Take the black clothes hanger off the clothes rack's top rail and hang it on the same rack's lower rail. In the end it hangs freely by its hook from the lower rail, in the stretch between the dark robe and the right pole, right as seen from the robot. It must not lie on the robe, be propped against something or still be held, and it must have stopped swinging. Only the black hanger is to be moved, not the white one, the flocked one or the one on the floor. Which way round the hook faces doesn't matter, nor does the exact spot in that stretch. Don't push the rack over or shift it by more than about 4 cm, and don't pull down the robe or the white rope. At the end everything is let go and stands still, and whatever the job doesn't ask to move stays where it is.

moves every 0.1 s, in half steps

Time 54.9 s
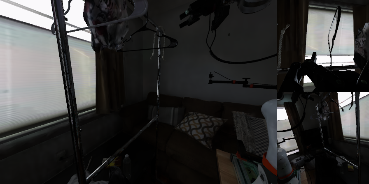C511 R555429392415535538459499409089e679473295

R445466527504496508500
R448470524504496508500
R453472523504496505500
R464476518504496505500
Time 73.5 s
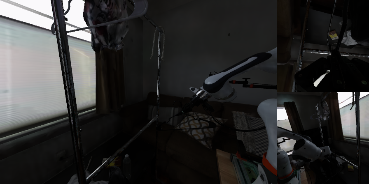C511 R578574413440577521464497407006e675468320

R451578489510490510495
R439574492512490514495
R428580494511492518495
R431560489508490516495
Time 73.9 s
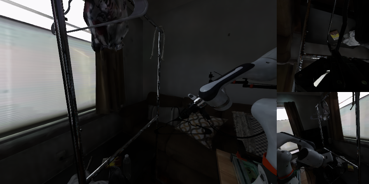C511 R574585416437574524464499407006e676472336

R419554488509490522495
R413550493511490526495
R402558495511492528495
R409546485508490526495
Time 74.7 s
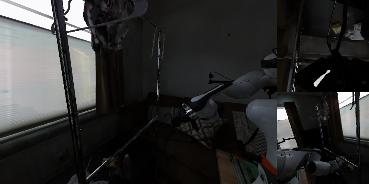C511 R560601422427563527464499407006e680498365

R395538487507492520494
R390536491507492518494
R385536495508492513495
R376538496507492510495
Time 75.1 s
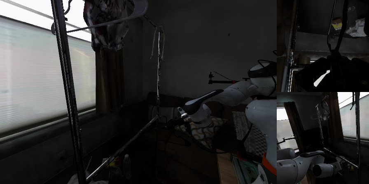C511 R550607425424559527465498406006e676510375

R372538495507494510495
R392528488507494508494
R398522487505494506494
R403516486505494506494
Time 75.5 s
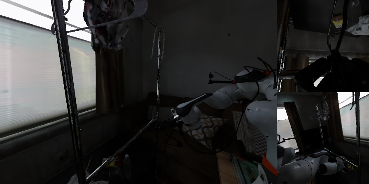C511 R538611429422557528466499406006e667517383

R404514489504496505494
R406516486502496504494
R419518478
R438528469
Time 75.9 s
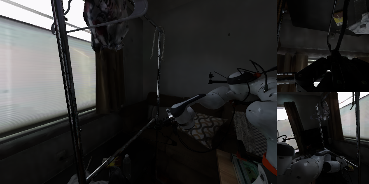C511 R529612433422556528467500406006e660520387

R456536462
R467540461
R471536459
R469530457501496506495
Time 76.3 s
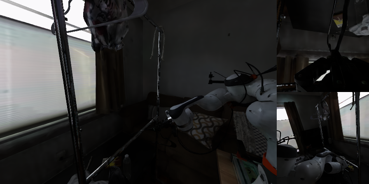C511 R529616433422557528465499406006e658523388

R468526456504496505494
R466524455505494504495
R464524454505494504494
R464522454505492504494
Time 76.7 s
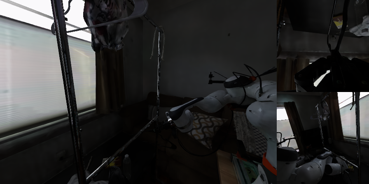C511 R529619433423557528465498407006e659526389

R463516455506492505494
R463512455506492505495
R464508454506492505494
R464506454505494504494
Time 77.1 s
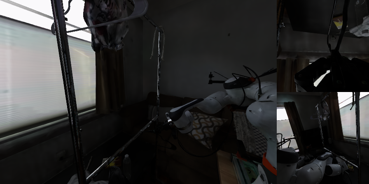C511 R529621433422556528465498406006e658528389

R464504454505494504494
R469504457505494504494
R479502467
R491500481
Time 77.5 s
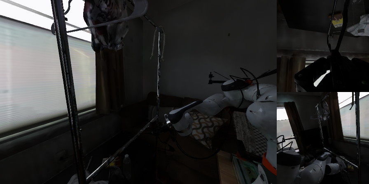C511 R524621428420554527467499405006e657531390

R503500492
R508500499
R508500499
R508500499
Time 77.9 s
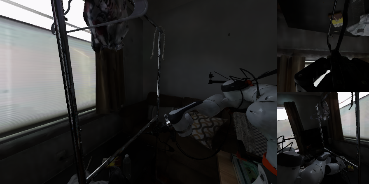C511 R524621428420554527468500405006e657532390

R508500499
R508500499
R507500498
R506500499
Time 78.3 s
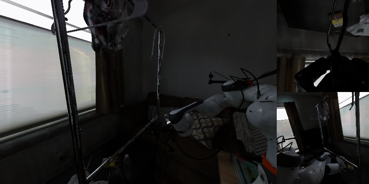C511 R524621428420554527467500405006e657532390

hold
hold
hold
hold
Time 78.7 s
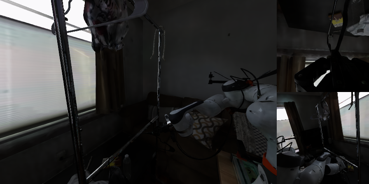C511 R525621428420554527467500405006e657532389

hold
hold
hold
hold
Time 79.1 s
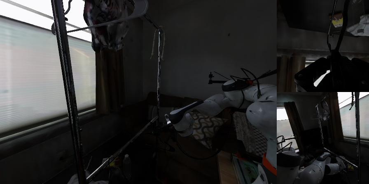C511 R525621428420554527467500405006e657532389

hold
hold
R497502498
R497502498
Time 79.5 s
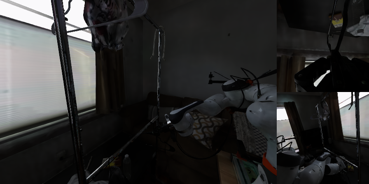C511 R525621428421554527468500405006e657531389

R497502498
R497502498
hold
hold
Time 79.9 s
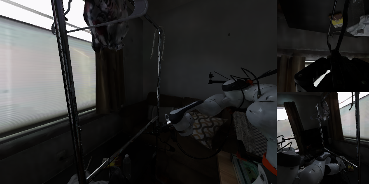C511 R525621428421554527468500405006e657531389

hold
hold
hold
hold
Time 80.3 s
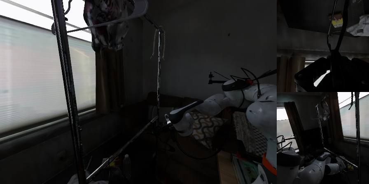C511 R525621428420554527468500405006e657531389

hold
hold
hold
hold
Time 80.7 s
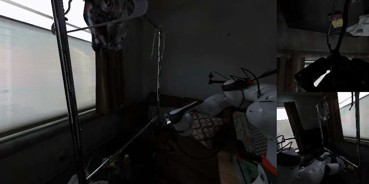C511 R524621427420554527468499405006e657531389

hold
hold
hold
hold
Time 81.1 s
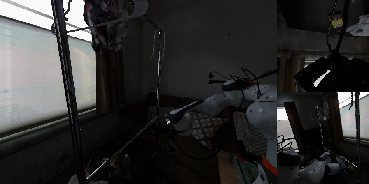C511 R524621427420554527468499405006e657531389

hold
hold
hold
hold
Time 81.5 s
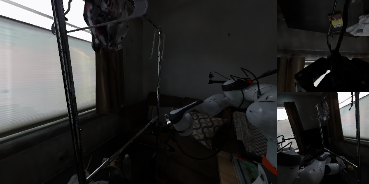C511 R524621427420554527468499405006e657531389

hold
hold
hold
hold
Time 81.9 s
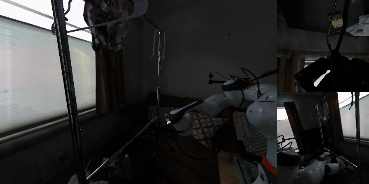C511 R524621427420554527468499405006e657531389

hold
hold
hold
hold
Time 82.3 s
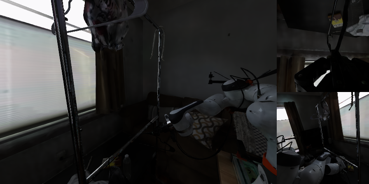C511 R524621427420554527468499405006e657531389

hold
hold
hold
hold
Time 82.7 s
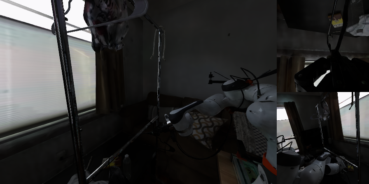C511 R524621427420554527468499405006e657531390

hold
hold
hold
hold
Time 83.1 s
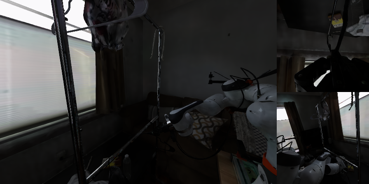C511 R524621427420554527468499405006e657531390

hold
hold
hold
hold
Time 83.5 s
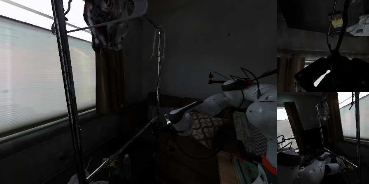C511 R524621427420554527468499405006e657531390

hold
hold
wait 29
R500500500500500500540
R500500500500500500540
